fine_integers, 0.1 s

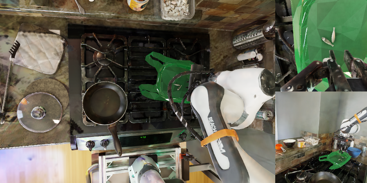R 474 -175 145, 1 2 -100, 99 -14 0, 23. Camera 452 209 770, -1 -21 -98, 0 -98 21
47357,-17481,14530,-23662,-20514,-282,2265

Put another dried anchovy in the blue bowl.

47378,-16748,14305,-23954,-20272,-30,2267
